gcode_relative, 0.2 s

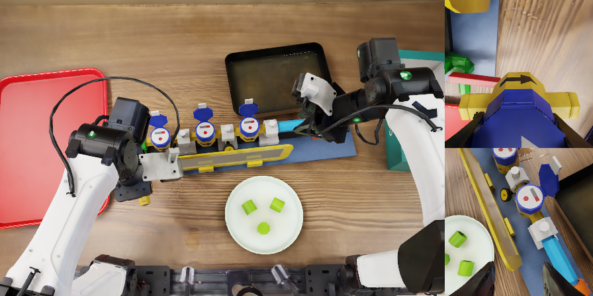R 308 -127 204, 10 61 -78, 94 -31 -13, 35. L 200 209 143, 2 1 -100, -96 -26 -2, 44. Camera 24 35 906, 31 0 -95, -1 -100 0

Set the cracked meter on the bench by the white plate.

T1 G91 G1 X6.4 Y-24.5 Z0.7 A-2.2 B1.4 C-4.6 S34.3
T2 G91 G1 X-7.1 Y-26.0 Z-9.1 A0.0 B0.6 C-5.7 S32.8
